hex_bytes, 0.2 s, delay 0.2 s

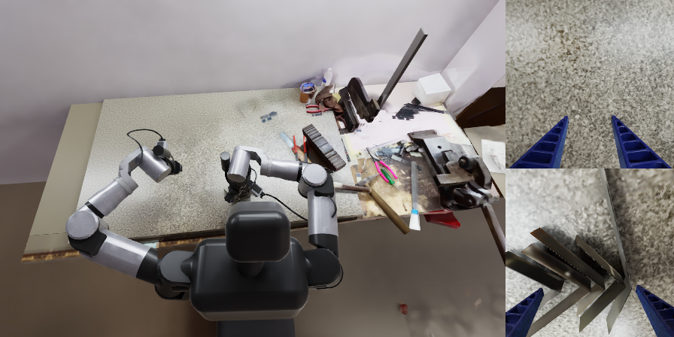R -74 1095 459, -1 100 0, -52 0 -86, 102. L -362 1017 525, -5 91 42, 99 0 12, 50. Camera 1120, -1 88 47, 100 1 0

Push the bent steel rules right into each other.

80984C7FF7F97FD80A3BC80080080080080080084D
